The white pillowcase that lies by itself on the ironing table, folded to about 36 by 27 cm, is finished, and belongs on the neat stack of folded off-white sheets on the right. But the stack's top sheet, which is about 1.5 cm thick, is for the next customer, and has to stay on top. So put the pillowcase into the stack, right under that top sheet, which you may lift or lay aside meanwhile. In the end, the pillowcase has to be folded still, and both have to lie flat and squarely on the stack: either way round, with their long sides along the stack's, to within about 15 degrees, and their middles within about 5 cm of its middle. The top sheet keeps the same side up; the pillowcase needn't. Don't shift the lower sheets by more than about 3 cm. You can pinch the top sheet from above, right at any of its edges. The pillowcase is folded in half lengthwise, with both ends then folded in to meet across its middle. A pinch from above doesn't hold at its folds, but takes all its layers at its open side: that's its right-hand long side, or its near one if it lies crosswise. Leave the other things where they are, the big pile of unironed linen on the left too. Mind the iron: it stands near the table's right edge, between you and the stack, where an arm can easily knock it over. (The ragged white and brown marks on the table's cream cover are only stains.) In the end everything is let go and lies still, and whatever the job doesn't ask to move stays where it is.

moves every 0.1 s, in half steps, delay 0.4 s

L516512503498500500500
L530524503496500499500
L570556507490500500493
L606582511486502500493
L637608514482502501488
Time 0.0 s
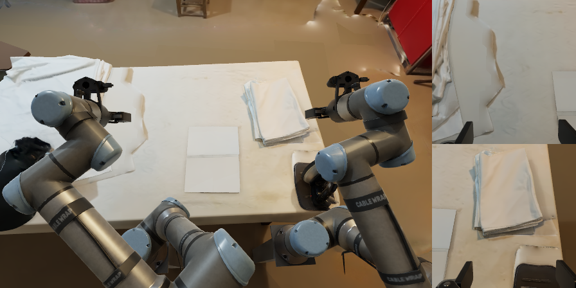C562 R591670367497589545600501505088 L415668360499587550600499503088

L658624515480502501488
L669634517478502500487
L678638517476502500490
L680640517476502500487
L682642515475502502489
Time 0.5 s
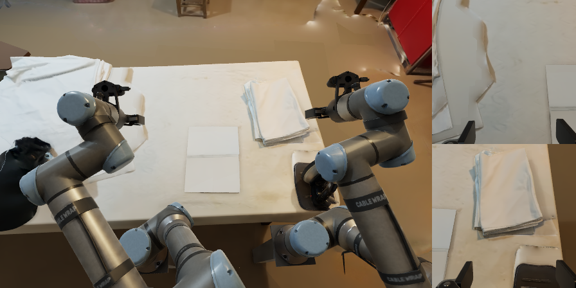C562 R591670367497589545600501505088 L427676362500589545600499503082

L684642516475502502487
L684644516475502502489
L684644516475502502487
L684644514475502502490
L684644514475502502487
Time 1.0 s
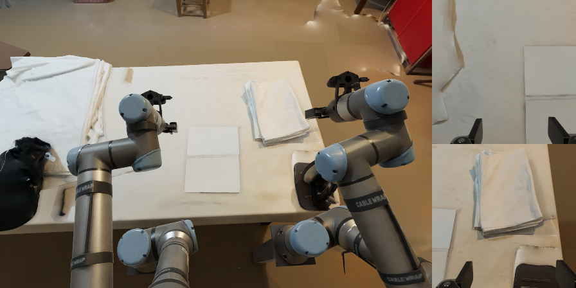C562 R591670367497589545600501505088 L453697365501594533600499502069

L684642516476502500489
L684642516476502500487
L684642518476502500489
L684642518476502500487
L682642517476502500489
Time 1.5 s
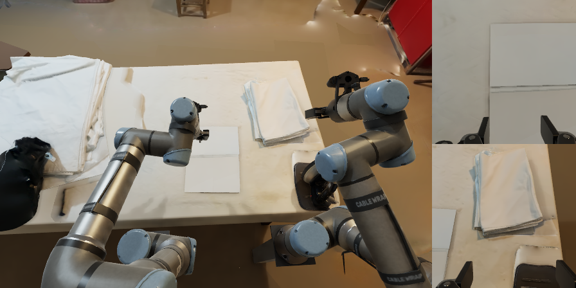C562 R591670367497589545600501505088 L480718367500598521600500501056

L668638515480502501490
L654632513482502501492
L636628512486500502495
L620624511490500500500
L594612509494500501500
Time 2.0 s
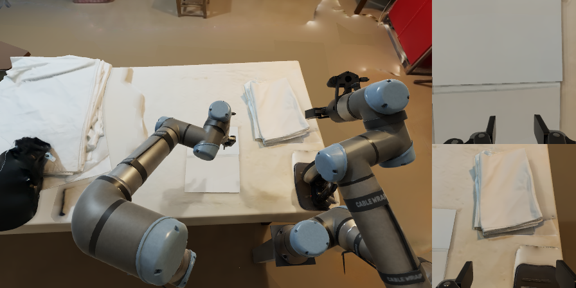C562 R591670367497589545600501505088 L507739370500600508600500500043

L572600506
L546584503
L528570503
L514548500
L508532501
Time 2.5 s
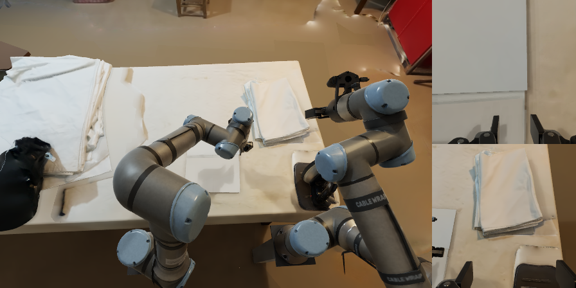C562 R591670367497589545600501505088 L527758372500600501600500499036

L504518499
L502512498
L500506498
L500504498
hold
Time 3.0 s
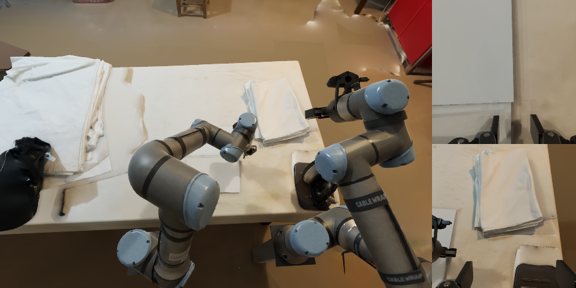C562 R591670367497589545600501505088 L531767373500600501600500499036

hold
hold
hold
hold
hold
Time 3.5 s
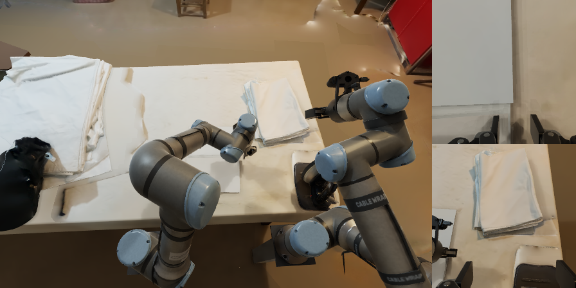C562 R591670367497589545600501505088 L531768372500600500600500499036

hold
L500502500
L498504500
L498506500498500498500
L498506500
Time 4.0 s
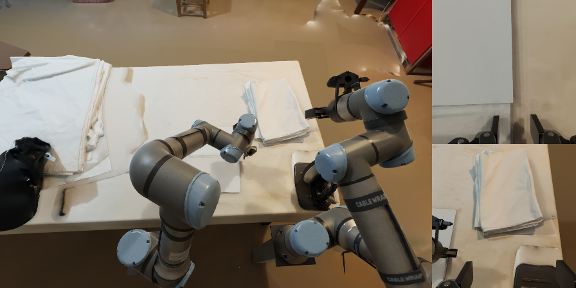C562 R591670367497589545600501505088 L531768372500600500600500499036

L498508500
L498508500
L498508500
L498508502
L498508502
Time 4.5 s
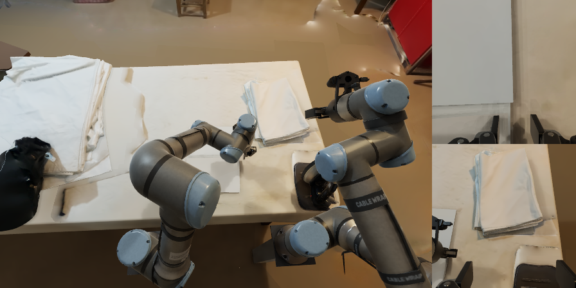C562 R591670367497589545600501505088 L531769372500600500600500499036

L498510502
L498508502
L498508500
L500508500
L500508500
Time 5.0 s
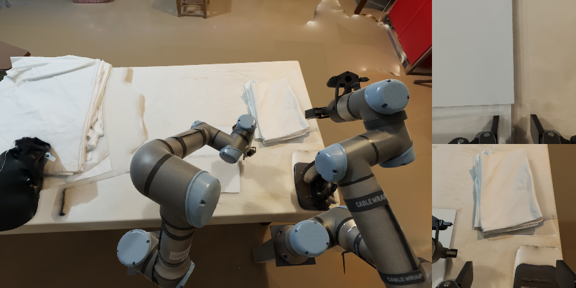C562 R591670367497589545600501505088 L531770372501600500600499499036

L500508500
L500500500
L500500500
hold
hold
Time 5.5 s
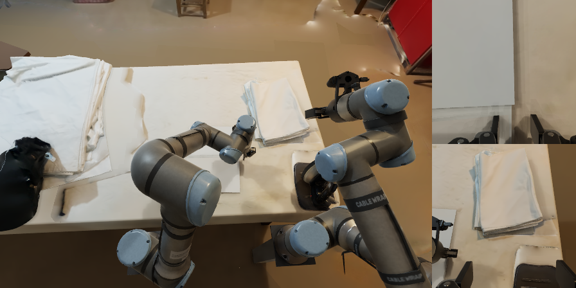C562 R591670367497589545600501505088 L531771372501600500600499499036

L500502500
hold
L500506500
L500508500
L500508500
L500510500
L500510500
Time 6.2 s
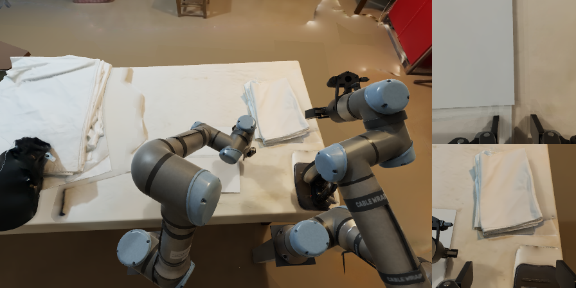C562 R591670367497589545600501505088 L531771372501600500600499499036

L500508500
L500506500500500500464
L500506500500500500464
L498504500500500500464
L498504500
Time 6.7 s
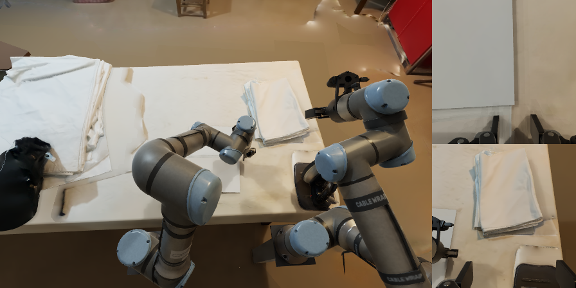C562 R591670367497589545600501505088 L531772372501600500600499499036

L497498495500500500473
L491494494498500500486
L491492494500500500488
L490492496500500500488
L492494497500500500488
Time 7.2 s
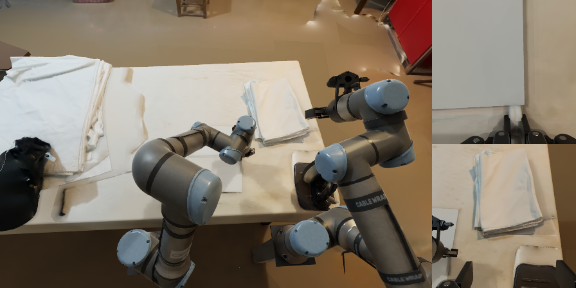C562 R591670367497589545600501505088 L531772372501600500600499499013

L496496499
L496496499
hold
hold
hold
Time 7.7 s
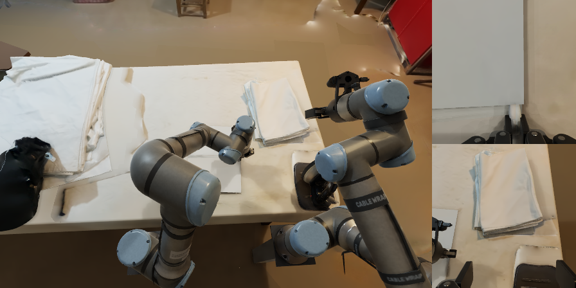C562 R591670367497589545600501505088 L530771372501600500600499499012

hold
hold
hold
hold
hold
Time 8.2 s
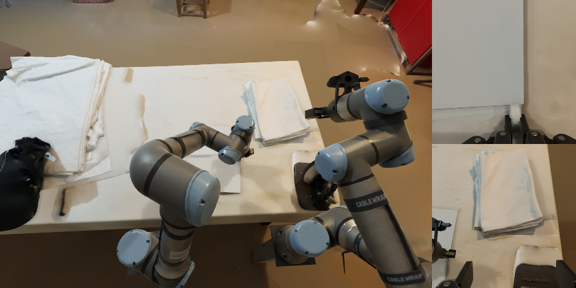C562 R591670367497589545600501505088 L530771372501600500600499499012

hold
hold
hold
hold
hold
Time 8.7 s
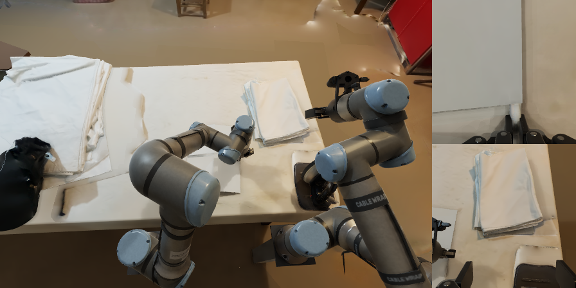C562 R591670367497589545600501505088 L530771372501600500600499499011

L496484499499500504490
L488464496501500508490
L473418494501500518490
L461374490501500529490
L443340487502500537491
L432318481501500545491
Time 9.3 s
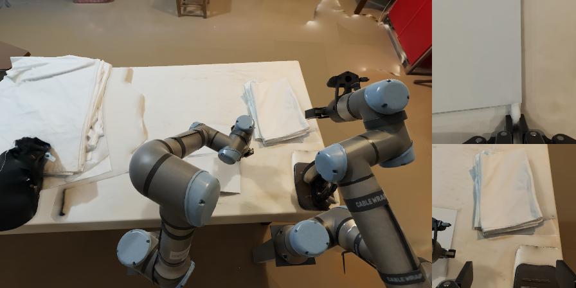C562 R591670367497589545600501505088 L529770372500600500600500499010

L417310476501500555491
L405308472500500563491
L395308471501502569491
L387308470503502571491
L380314466503504571491
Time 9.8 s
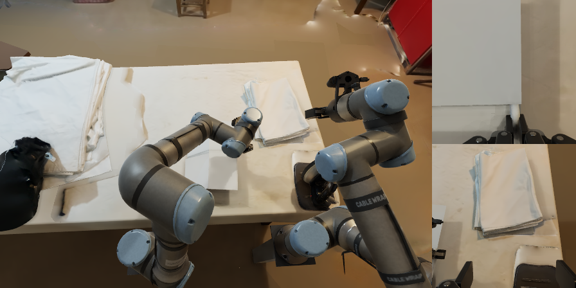C562 R591670367497589545600501505088 L523753370485599500599515499010

L372318465503506571491
L360336463504514563491
L350352461505522556491
R494512513498500500500 L349380467505544541491
R490526525496498499500 L350406474505562529491
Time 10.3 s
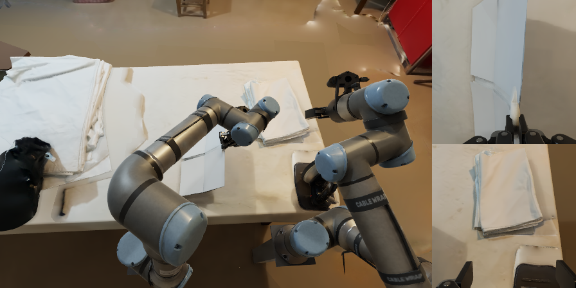C562 R591670367497589545600501505088 L509728366455589500589545499009

R474558559490498498492 L359434485503582519491
R464590587484496497492 L367454497502594511491
R451616614478496496485 L372466501503602507491
R444636631476494496485 L376472504503606505491
R438646642474494498486 L378474504504608503491
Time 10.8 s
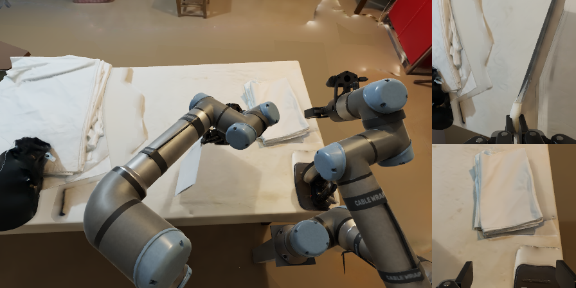C562 R591671368497589545600501506088 L486705360432572512571569487009

R438652646472494497487 L375474506504612503491
R435654650472494497486 L373476506504616503491
R435654650472494497487 L371474507504622503491
R435656652472494496486 L373472508506624503491
R435656652472494496487 L375470508510626504491
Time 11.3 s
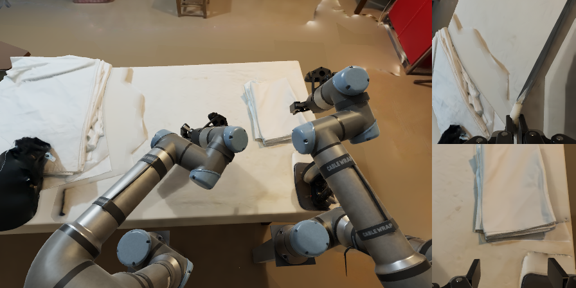C562 R584686382497593536600500508074 L469700361442571541558571459009

R435656652472492496486 L393468507511612506491
R435656652472492497487 L410468508515600507491
R437658652472492497485 L434468507517578507491
R437658650472494497486 L454472507517556509491
R441652638474494498489 L473478506513536506491
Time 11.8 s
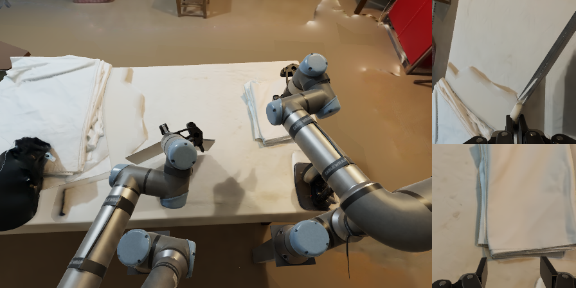C562 R574711407498598521599500511057 L452699361471575560534567434009

R447644625478496496490 L487486504509520506491
R454638606484496497500 L494492501504510503491
R461634593488498498500 L498496502
R470620570492498499500
R477606553
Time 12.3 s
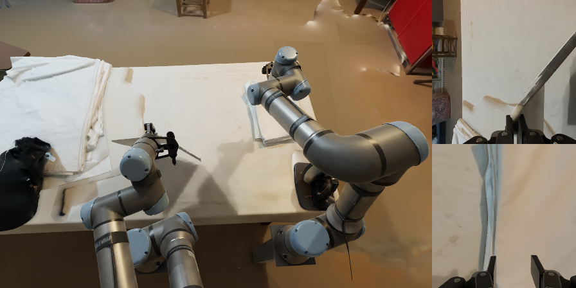C562 R564734429499600507599500515040 L443696362493571570508571430009

R485588532
R489572518
R494550509
R495532505
R498520502
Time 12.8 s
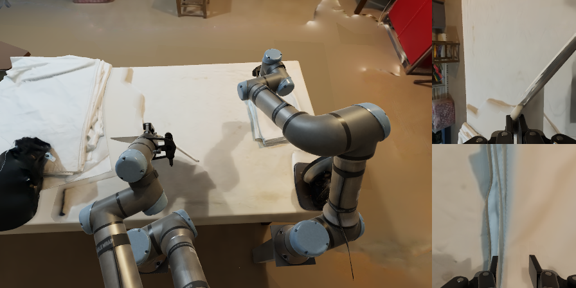C562 R559752442500600500599500516037 L442695362495570571505572430009

R498512500
R498506500
R498504500
hold
hold
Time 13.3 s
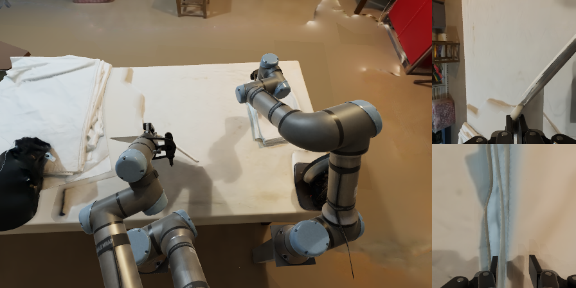C562 R558759444500600500599500516037 L442695362495570571505572430009

hold
hold
hold
hold
R500500500
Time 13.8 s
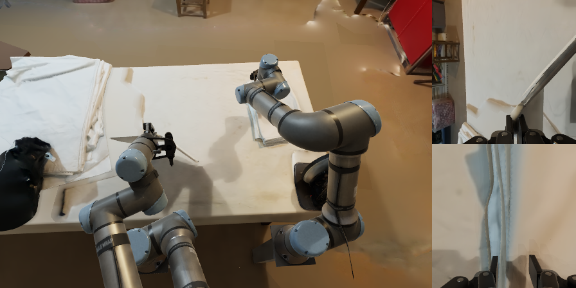C562 R558760444500600500599500516037 L442695362495570571505572430009

R498502500
R498504498
R496506497
R496506497
R496508497
R498508498
R498508500
R498508500
R498508500
R498510500
R500508498
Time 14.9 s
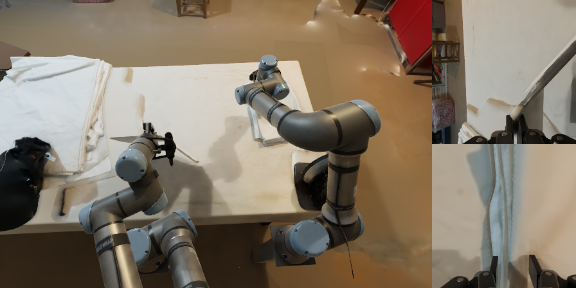C562 R557761444500600500599500516037 L442695362495570571505572430009

R500508498
R500508498
R500508498
R500510500
R500510500
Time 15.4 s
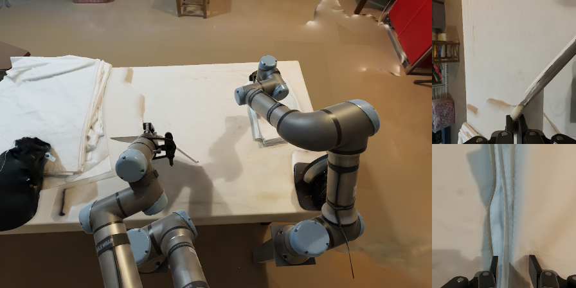C562 R557762444500600500599500516037 L442695362495570571505572430009

R500510500
R500510500
R500510500
R500510498
R500510498
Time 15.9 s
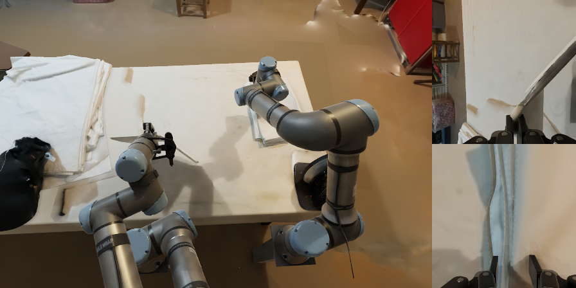C562 R557763444500600500599500516037 L442695362495570571505572430009

R500500500
R500500500
hold
hold
R500500500500500500464
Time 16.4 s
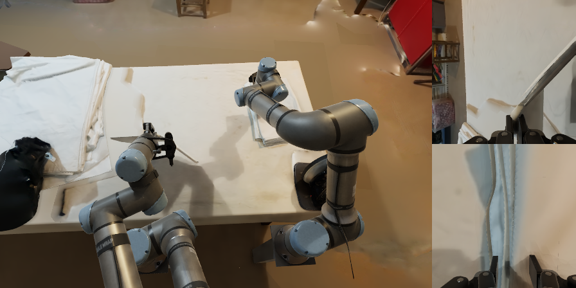C562 R557764444500600500599500516037 L442695362495570571505572430009

R500500500500500500464
R500500500500500500464
hold
R500500500500500500477
R502500500500500500491
R502500500500500500492
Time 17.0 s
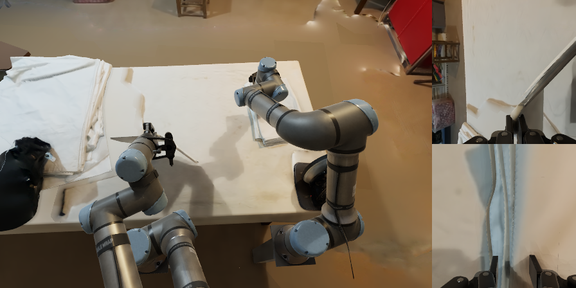C562 R557764444500600500599500516030 L442695362495570571505572430009

R502500500500500500492
hold
hold
hold
hold
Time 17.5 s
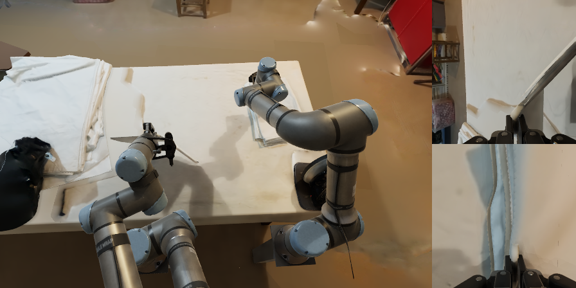C562 R557764444500600500599500516009 L442695362495570571505572430009

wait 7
R492484499 L498500500500504500491
R482468497 L498498500500508500491
R458430495 L494494501500518500491
R436392496 L491490503500528500491
R394390493 L489484506502536500491
R360400489 L487482506502542500491
R328432484 L485480508502544500491
R306460483 L485480508502546498491
R294486481 L485478508502546498491
R289508480 L485478506502546498491
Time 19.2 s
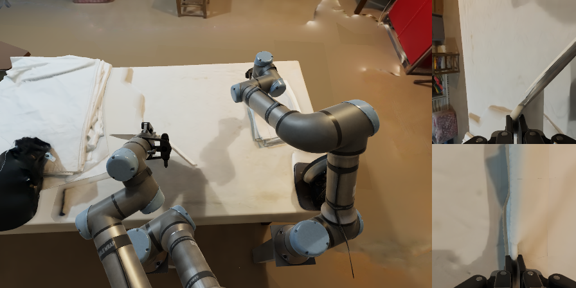C562 R550755443500600500599500516009 L441695362502570571498571430009

R297528479 L483480507502546498491
R309540481 L483480505502548498491
R322556483 L483480505502548500491
R337570484 L483480505500548500491
R346580485 L483482505500548500491
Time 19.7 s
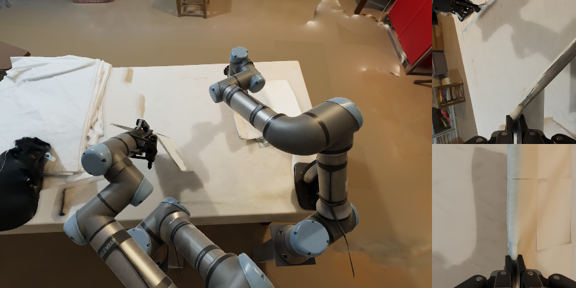C562 R522749441500600500599500516009 L439692363519570569481572433009

R356588487 L485482506500548500491
R376582490 L485484506500544498491
R394574491 L487484506500540498491
R418560493 L489488504500532498491
R438550494 L491490503500524500491
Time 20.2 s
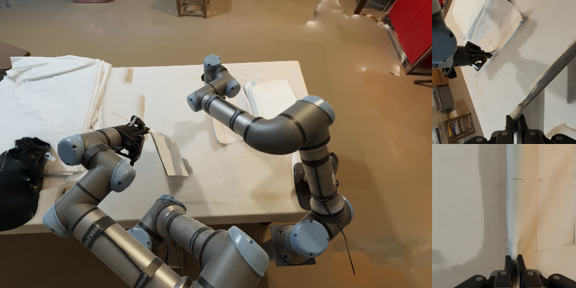C562 R498756439500600500599500516009 L437689364534570563466572439009

R458534497 L493494503500516500491
R474522498 L496498501500510500491
R486510500
R492504501
R496502501
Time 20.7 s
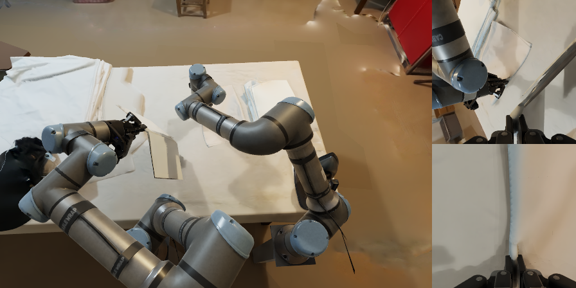C562 R481768437500600500599500516009 L435687365547569554454572448009

hold
hold
hold
hold
hold
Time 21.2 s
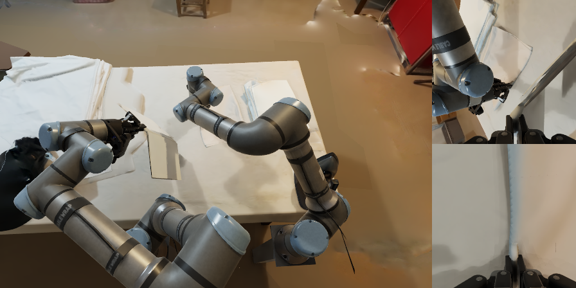C562 R478770437500600500599500516009 L434687365549569553453572450009

hold
R500498498500500500528 L510498504500504500491
R500496498500500500528 L521498509500510500491
R500494498500500500528 L530498515500516500491
R500492500500500500528 L538498518500520500491
R506474501500500500517 L543498521500524500491
R512456502 L547498524500526500491
R526408504 L549498524500526502491
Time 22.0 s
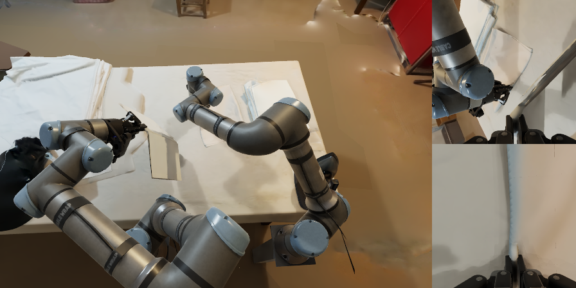C562 R478771437500600500599500516014 L435687365550569552452572450009

R538366504 L549498524500526502491
R566338491 L549498524500526502491
R589322476502500500500 L549498524500526500491
R617330452510502502500 L549498524500526500491
R641344430516502503500 L549498524500526500491
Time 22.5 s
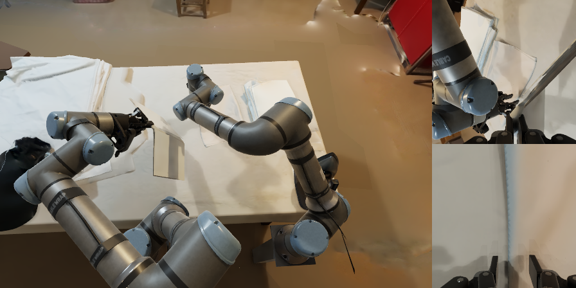C562 R479766437500600500599500516037 L442687368556569545446572456009

R658362410520502503500 L549498524500526500491
R669378398522502504500 L551498524500524500491
R676388389522502504500 L577498539500524500491
R679396383522502504500 L605498552500522500491
R681400382524502502500 L642496572500522500491
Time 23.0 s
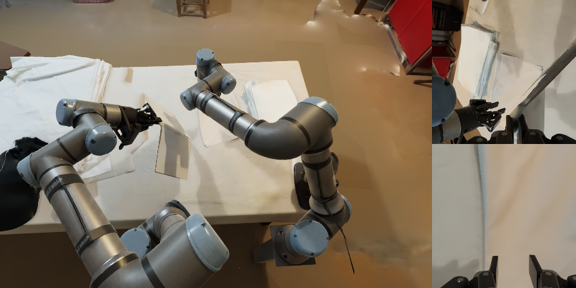C562 R493742433500600503599500516037 L449686372561570537441572463009

R681402382524504502500 L674494587500524500491
R682402380524504502500 L695492597500524500491
R682402380524504504500 L708492603502526500491
R682402380524502504500 L714492606502526500491
R682404380524502504500 L718494606502526498491
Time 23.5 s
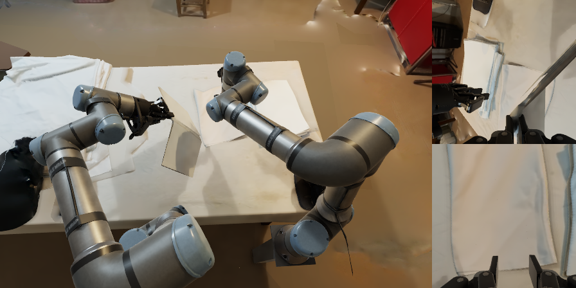C562 R518724417498599515599500515037 L462686378565570529437572471009

R681404382522502504500 L718494606500526498491
R681404382522502504500 L719496609500526498491
R680406379522502504500 L717498608500524498491
R680406379522502502500 L715498610501520496491
R664414389522502502500 L713500610501514492491
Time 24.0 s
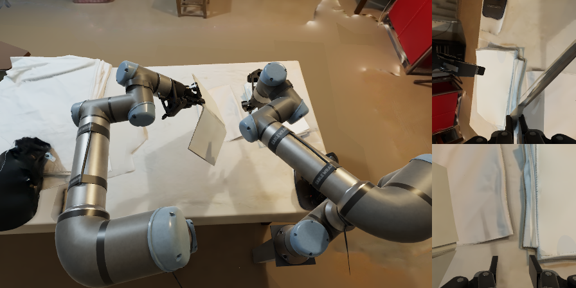C562 R545709399497596527599500513037 L492685394569570520433572480009

R650422399520502501500 L711500611502508488491
R618440420514502502500 L709500611502504486491
R589454438510502502500 L709500611503502484491
R557472459506502501500 L707502613503502484491
R535484473 L707502613503502482491
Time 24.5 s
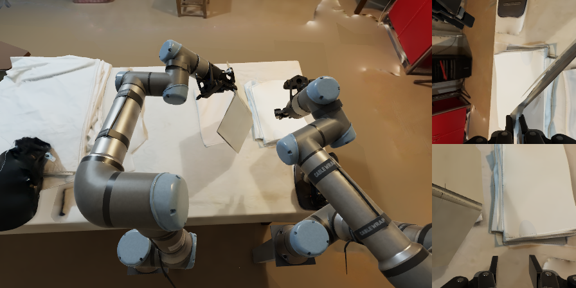C562 R572694382495592538599500512037 L524684411572569513433573487009

R519492485 L707502613503500482491
R510496491 L707504613503500482491
R505500495 L705504612503500482491
R503500496 L703504612503500484491
L689508598503500484491
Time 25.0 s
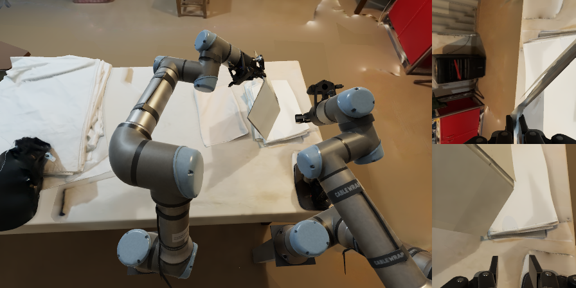C562 R584688374495590543599500511037 L552684426576563512437577489009

L673514583503500482491
L656522562503500480491
L643530545504500478491
L595550528502500486491
L553570513501502496491
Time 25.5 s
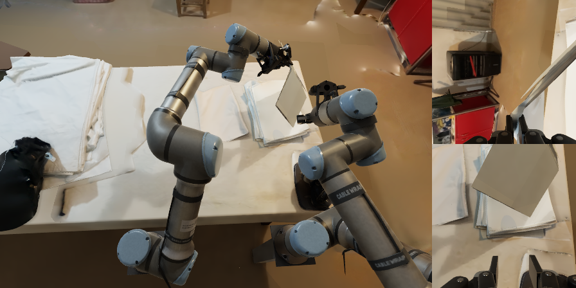C562 R586687373495590543599500511037 L582684444582556513445583490009

L492582501498502510491
L447590491496502522491
L407596485494500536491
L378590480493500545491
L360594475492500551491
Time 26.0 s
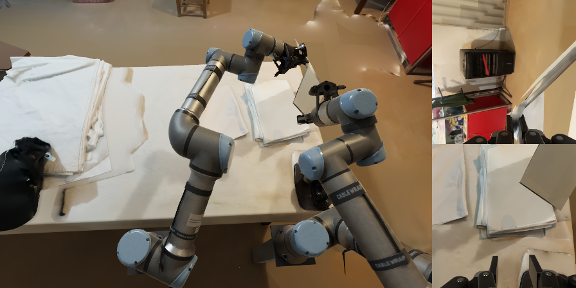C562 R586687373495590543599500511037 L603688452586549514452587491009

L351600472491500557491
L349612471490502559491
L349622471490502561491
L359636473490502559491
L366648474490502559491
